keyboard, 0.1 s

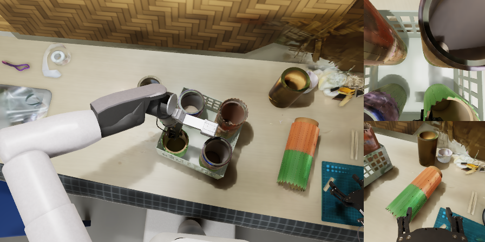R 501 822 38, -22 58 79, 96 0 27, 70. L -6 909 218, 20 98 -7, -35 0 -94, 6. Camera 1010, 0 96 27, 100 0 0

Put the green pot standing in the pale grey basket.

L> a1 f1 x6
